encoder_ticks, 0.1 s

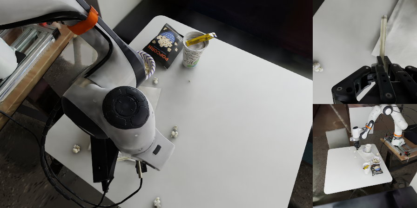R joints -9 37 0 -109 2 145 -45, 616 -93 43, -2 2 -100, -56 83 3, 9. Camera 712 -207 653, -17 42 -89, 92 38 1
1947,2469,2049,812,2071,3695,1538,9

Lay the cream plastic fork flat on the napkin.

1958,2418,2072,752,2025,3706,1464,0
